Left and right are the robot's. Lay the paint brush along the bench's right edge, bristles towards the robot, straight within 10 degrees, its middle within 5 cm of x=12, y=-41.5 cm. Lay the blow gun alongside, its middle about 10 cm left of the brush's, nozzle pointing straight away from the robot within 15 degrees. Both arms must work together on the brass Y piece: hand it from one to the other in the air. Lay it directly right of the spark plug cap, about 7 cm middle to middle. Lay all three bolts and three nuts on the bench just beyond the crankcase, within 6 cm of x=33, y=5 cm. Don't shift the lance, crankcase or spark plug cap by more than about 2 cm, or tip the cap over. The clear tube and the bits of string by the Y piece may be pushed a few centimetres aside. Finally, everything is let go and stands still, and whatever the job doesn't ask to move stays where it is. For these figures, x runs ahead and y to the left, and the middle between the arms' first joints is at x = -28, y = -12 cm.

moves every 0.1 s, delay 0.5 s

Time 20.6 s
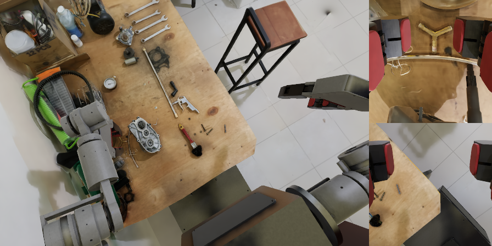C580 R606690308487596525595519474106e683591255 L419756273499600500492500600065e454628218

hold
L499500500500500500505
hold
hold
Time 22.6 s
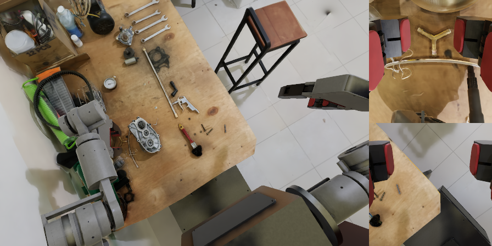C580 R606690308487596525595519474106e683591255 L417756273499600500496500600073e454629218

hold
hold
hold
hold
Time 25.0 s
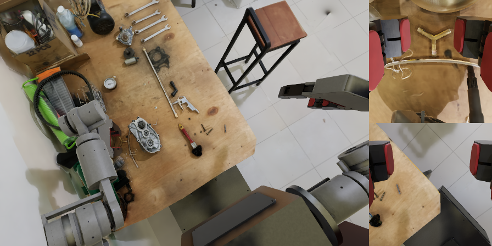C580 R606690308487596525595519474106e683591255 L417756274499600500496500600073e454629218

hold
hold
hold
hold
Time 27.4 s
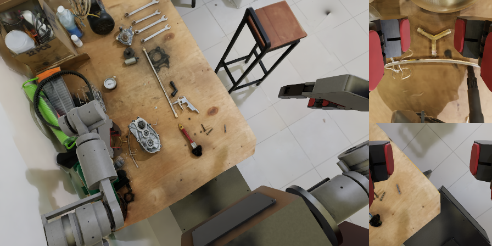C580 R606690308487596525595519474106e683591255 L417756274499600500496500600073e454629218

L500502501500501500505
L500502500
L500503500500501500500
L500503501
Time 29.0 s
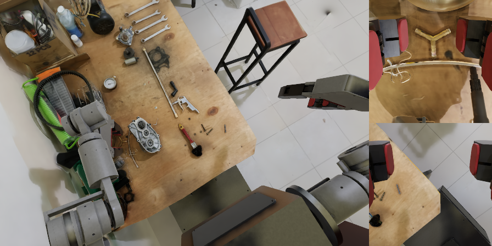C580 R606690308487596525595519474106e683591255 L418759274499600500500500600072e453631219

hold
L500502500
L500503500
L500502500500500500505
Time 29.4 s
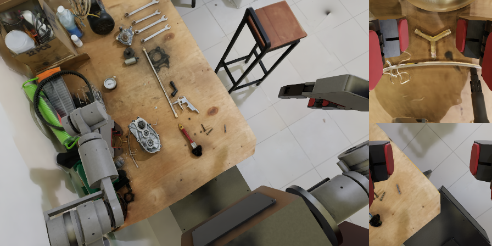C580 R606690308487596525595519474106e683591255 L418760274499600500500500600073e453632219

hold
L500502500
L500502500
L500502500
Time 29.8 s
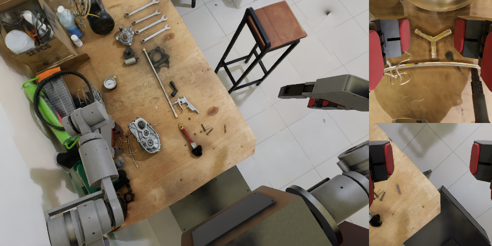C580 R606690308487596525595519474106e683591255 L418761274499600500500500600073e453632219

L500502500
L500502500
L500500500
L500500500
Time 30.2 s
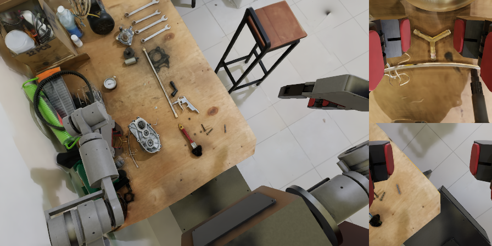C580 R606690308487596525595519474106e683591255 L418761274499600500500500600069e453632219

L500500500
L500499500
L500498500
hold
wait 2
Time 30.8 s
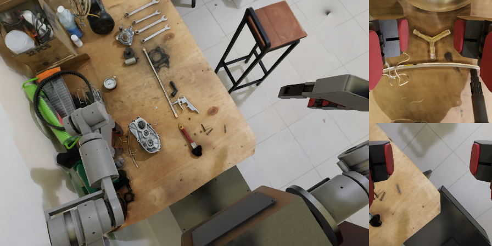C580 R606690308487596525595519474106e683591255 L418761274499600500500500600069e453632219

hold
L500501500
L499502501
L499502501
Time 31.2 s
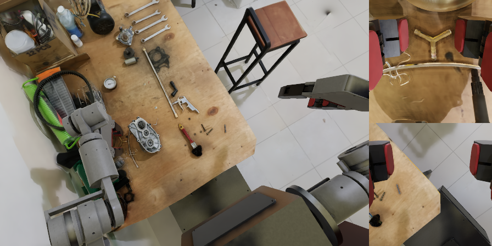C580 R606690308487596525595519474106e683591255 L418761274500600500500500600070e453632219

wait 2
L500501500500500500495
L500501500500500500495
L500501500500500500493
L500502500500500500493
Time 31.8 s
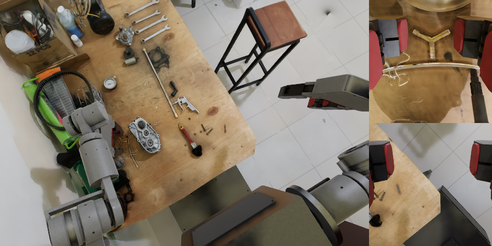C580 R606690308487596525595519474106e683591255 L418761275499600500500500600070e453633219

L500502500500500500493
L500502500500500500493
L500502500500500500493
L500501500500500500493
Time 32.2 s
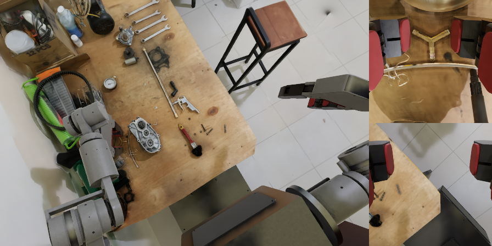C580 R606690308487596525595519474106e683591255 L418761275499600500500500600051e453633219

L501502500500500500493
L500502500500500500493
L500501500500500500493
L500500500500500500493
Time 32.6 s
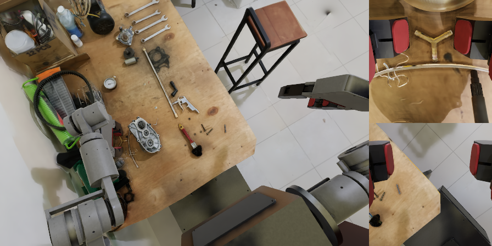C580 R606690308487596525595519474106e683591255 L417762275499600500500500600037e453633219

L500500500500501500493
L500500500500500500495
L500500500500500500495
L500500500500500500507
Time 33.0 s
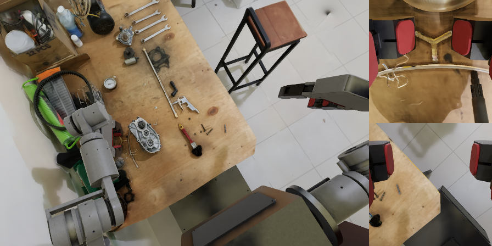C580 R606690308487596525595519474106e683591255 L418763275499600500500500600028e453634219

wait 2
R498501500e499499501
R491502501500498501500e496497503
R483504501499497502500e493495505
R474506501498495502500e488492509
R466508501498494503500e483490512
R459510500498493504500e480489514
R452513499498491504500e477488517
R446516498498490505500e472488520
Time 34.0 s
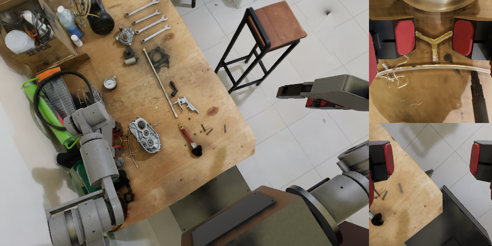C580 R602690308485596525595521476106e681590256 L418763275499600500500500600028e453634219

R441517496497490506500e470490522
R435519493496489507500e466492525
R432522489496489508500e464495527
R429523486496489509500e462498528
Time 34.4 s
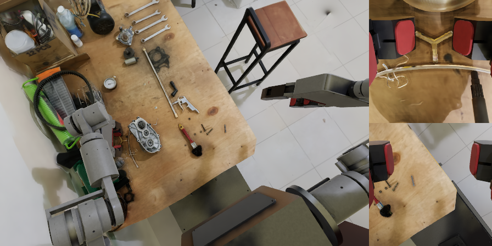C580 R585695309478596520596525486106e673586262 L418763275499600500500500600028e453634219

R427524483496489510500e459502530
R426525479496489511500e458506531
R427525475496490512500e456511531
R428524471496491512500e455515530
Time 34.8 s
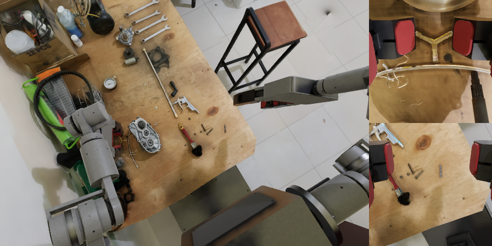C580 R558703306465593511594535500106e658583273 L418763275499600500500500600028e453634219

R429522468495491513500e454520530
R432520466495492514500e455525528
R435518465495494514500e456529526
R439514464496495514500e457532523
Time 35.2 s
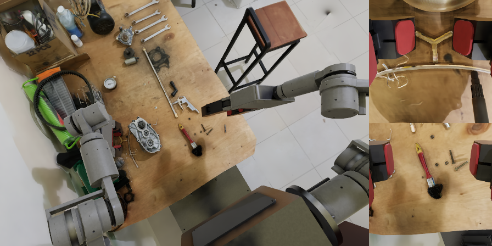C580 R525713297450586498585550513106e640585286 L418763275499600500500500600028e453634219

R444513463496497513500e459535519
R448509464496498513500e461537516
R454507467495499513500e465538513
R460504469496500512500e468538510
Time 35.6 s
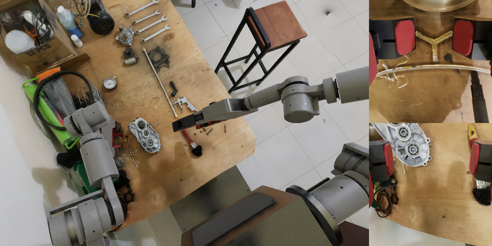C580 R496721283434574486572567519106e621595297 L418763275499600500500500600028e453634219

R464501472496501511500e472537507
R469500475496502510500e474536504
R474498479497502510500e477533502
R479498482497503509500e480531500
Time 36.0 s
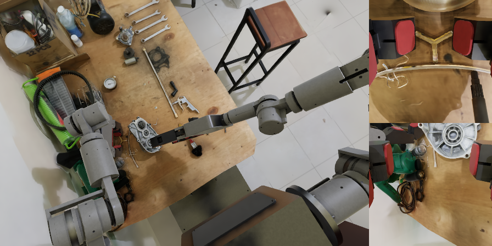C580 R473725268421558479556581516106e605610305 L418763275499600500500500600028e453634219

R482498485497503507500e484528499
R486498489498503505500e487523499
R490499492498503504500e490518498
R493499494499502503500e493513498
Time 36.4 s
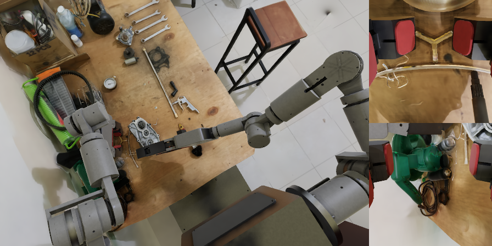C580 R460725257413544479542590511106e594625307 L418763275499600500500500600028e453634219

R496498497e496507499
Re499502500
hold
hold
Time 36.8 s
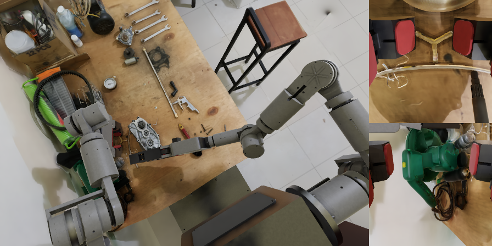C580 R453724252408535481535594506106e588634307 L418763275499600500500500600028e453634219

hold
hold
L499499500500500501500
L499498500500500503500
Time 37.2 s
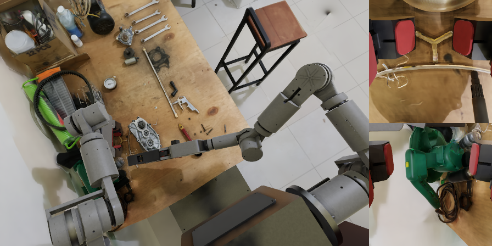C580 R453724251408534482534594506106e587637306 L418763275499600500500500600028e454633219

L498498500500500504500
L497497500500500505500
L497496501500500505500
L498497501500500504500
L498496500
L497495500
L498493500500500499500
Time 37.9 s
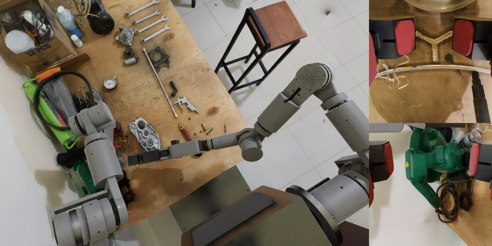C580 R453724251408534482534594506106e587637306 L417762274495600500500500600028e456633219

L498491500500500498500
L499488500500500497500
L499485500500500496500
L501482500500500495500
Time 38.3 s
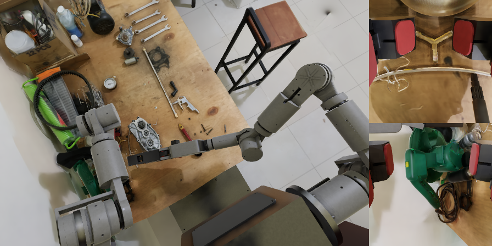C580 R453724251408534482534594506106e587637306 L416761274491600500500500600028e458631218

L502480499500500495500e492499500
L501482499500500496500e495500500
L501484500500499497500
L502485498500499496500
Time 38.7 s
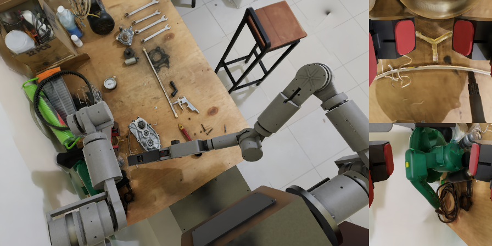C580 R453724251408534482534594506106e587637306 L415756274495600500500500600028e455629218

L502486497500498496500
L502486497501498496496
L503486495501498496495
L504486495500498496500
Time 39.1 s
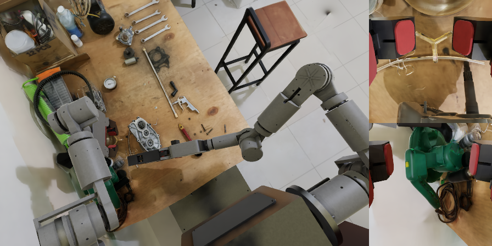C580 R453724251408534482534594506106e587637306 L416748274502600500499500600028e450628218

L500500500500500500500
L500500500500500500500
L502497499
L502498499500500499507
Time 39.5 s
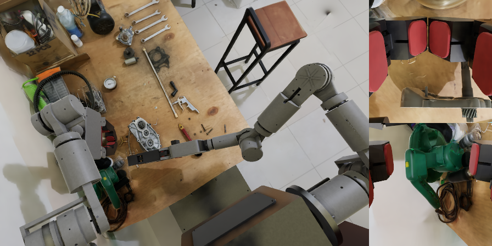C580 R453724251408534482534594506106e587637306 L417742273508600501496499600001e447625217

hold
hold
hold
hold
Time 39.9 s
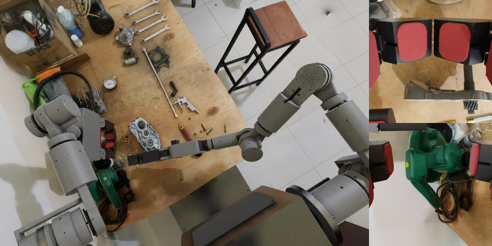C580 R453724251408534482534594506106e587637306 L419741272510599501496500600001e445624216

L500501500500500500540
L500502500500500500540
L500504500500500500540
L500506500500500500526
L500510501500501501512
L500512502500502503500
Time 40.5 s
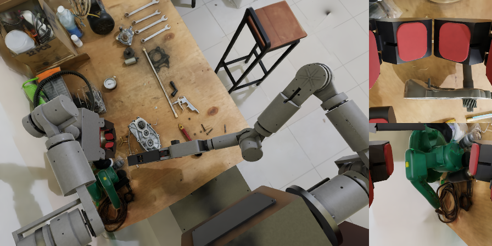C580 R453724251408534482534594506106e587637306 L418740272510599501496499600024e445624216

L500511502500502503500
L500510501500502502506
L500509501
L500509501500501502500e506509503
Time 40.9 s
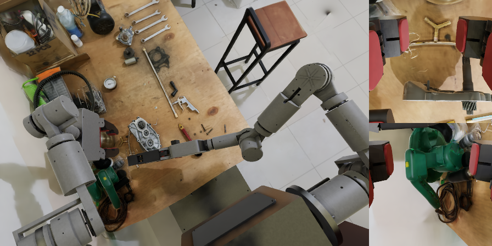C580 R453724251408534482534594506106e587637306 L417743272509600501496499600067e446624216

L500509501500502502500e508508503
L501505501
L500504501499501501505
L499506501
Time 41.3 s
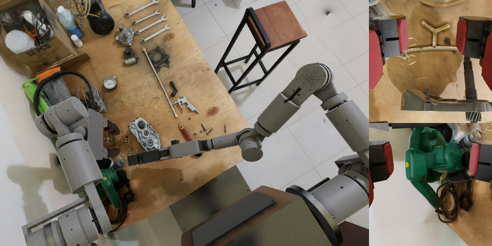C580 R453724251408534482534594506106e587637306 L418747273507600501499499600072e449626217

L500507500500501501500
L500505501
L500505500
L500504500500501501506
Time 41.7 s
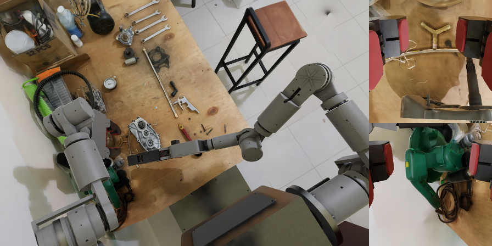C580 R453724251408534482534594506106e587637306 L418750274504600500501500600073e451628218

L500504501
L500503501
L500503500
L500503500500501501500
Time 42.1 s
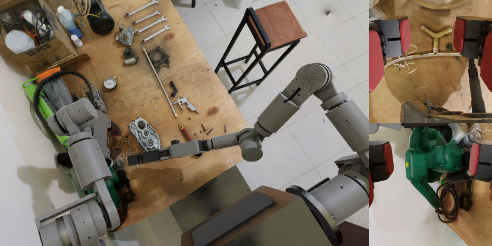C580 R453724251408534482534594506106e587637306 L417752274503600500502500600073e452630218

L500503501500501501505
L501502501
L500502500
L500503500500500501500
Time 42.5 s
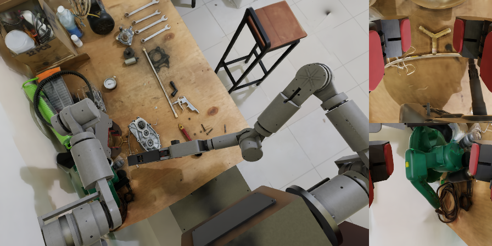C580 R453724251408534482534594506106e587637306 L418753274502600500503500600067e452630219

L500503500
L500502500
L500502500500501501500
L500503500
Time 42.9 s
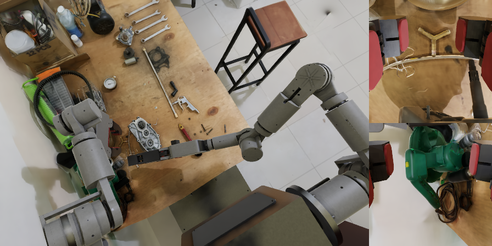C580 R453724251408534482534594506106e587637306 L418754274502600500504500600068e453631219

L500503501
L500503501
L500502500500500500505
hold
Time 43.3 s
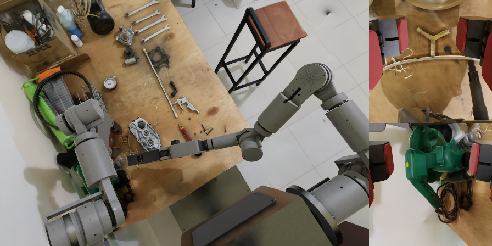C580 R453724251408534482534594506106e587637306 L417755274500600500504500600072e454631219

hold
hold
hold
L500500500500500500506
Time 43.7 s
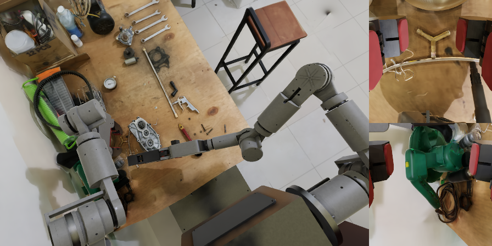C580 R453724251408534482534594506106e587637306 L418756274500600500505500600073e454632219

hold
hold
hold
hold
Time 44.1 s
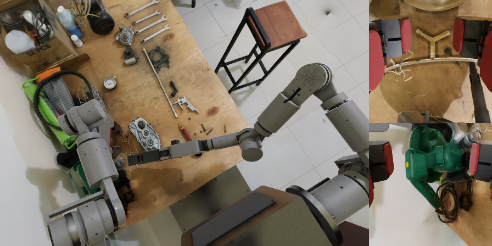C580 R453724251408534482534594506106e587637306 L418756274500600500505500600072e454632219

L500500500500500500506
hold
hold
hold
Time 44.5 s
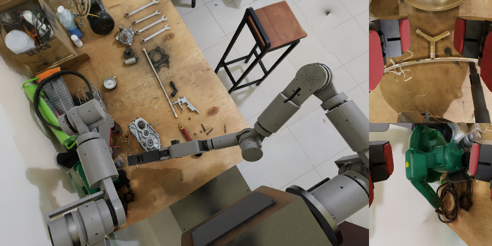C580 R453724251408534482534594506106e587637306 L418756275500600500505500600064e454632219

hold
L500500499500500500506
hold
hold
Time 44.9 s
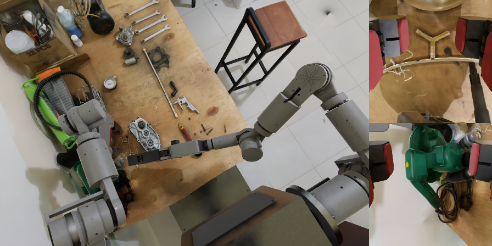C580 R453724251408534482534594506106e587637306 L418756275500600500505500600066e454632219

hold
hold
L500500500500500500505
hold
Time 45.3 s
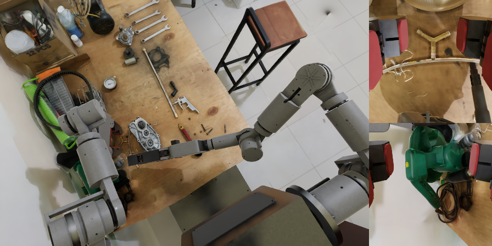C580 R453724251408534482534594506106e587637306 L417757274500600500505500600072e454632219

hold
hold
hold
L500500500500500500505
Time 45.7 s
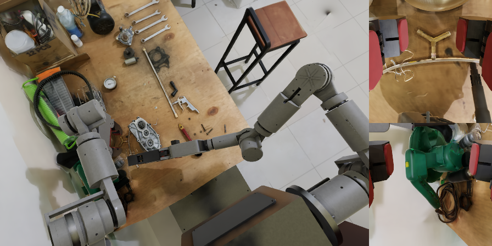C580 R453724251408534482534594506106e587637306 L417757274500600500505500600074e454631219

hold
hold
hold
hold
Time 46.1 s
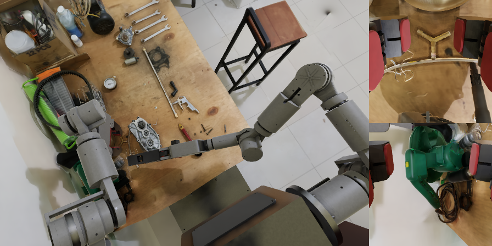C580 R453724251408534482534594506106e587637306 L417757274500600500505500600073e454631219

hold
hold
hold
hold
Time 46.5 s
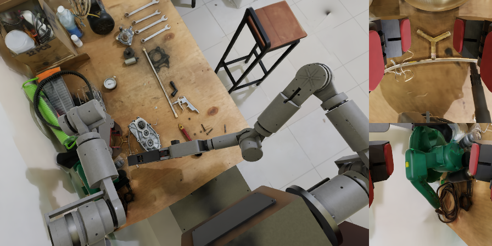C580 R453724251408534482534594506106e587637306 L417757274500600500505500600068e454631219

L501500500500500500505
hold
hold
hold
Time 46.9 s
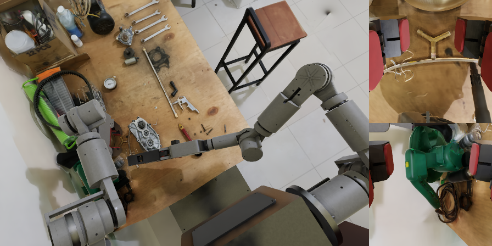C580 R453724251408534482534594506106e587637306 L417757274500600500505500600065e454631219

hold
hold
L500500501500500500505
hold
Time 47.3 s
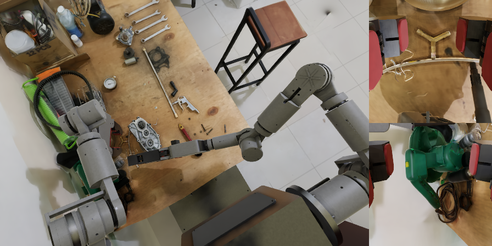C580 R453724251408534482534594506106e587637306 L418757274500600500505500600069e454631219

hold
hold
L500500500500500500506
hold
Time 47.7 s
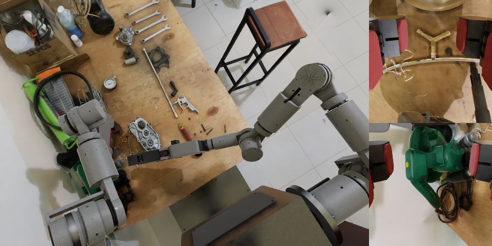C580 R453724251408534482534594506106e587637306 L418756274500600500505500600073e454631219

hold
hold
hold
L500500500500500500506
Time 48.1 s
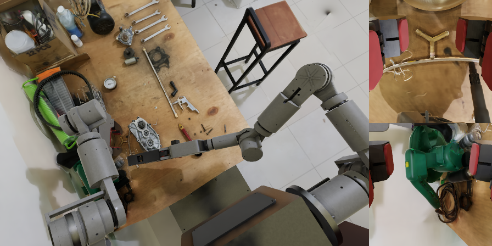C580 R453724251408534482534594506106e587637306 L418756275500600500505500600073e454632219

hold
hold
hold
hold
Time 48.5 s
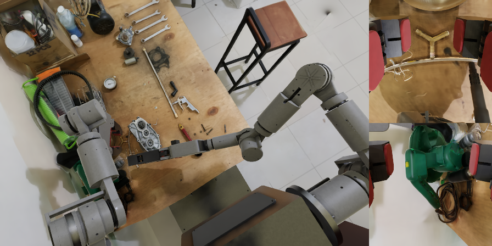C580 R453724251408534482534594506106e587637306 L418756275500600500505500600073e454632219

hold
hold
hold
hold
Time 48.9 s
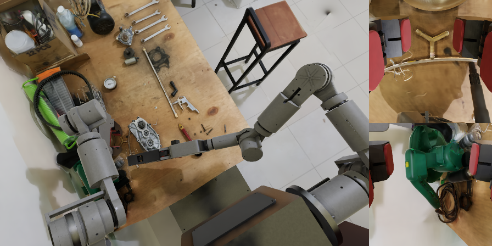C580 R453724251408534482534594506106e587637306 L418756275500600501505500600069e454632219

hold
L500500500500500500505
hold
hold
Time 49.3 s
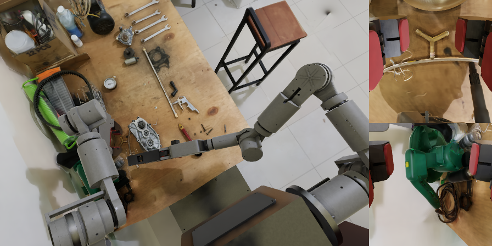C580 R453724251408534482534594506106e587637306 L418756275500600501505500600065e454632219

hold
hold
L500500500500500500505
hold
